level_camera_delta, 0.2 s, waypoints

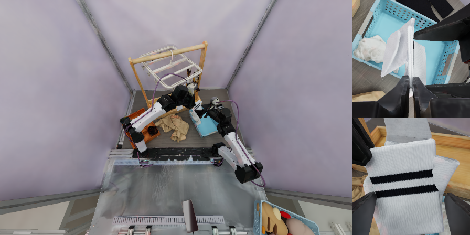R 152 646 455, -66 3 75, 74 13 66, 72. L 107 596 454, 72 49 49, 66 -28 -70, 3. Camera 950, -3 86 50, 100 3 0

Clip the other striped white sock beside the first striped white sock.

R500500500500500500514 L500500500500500500497
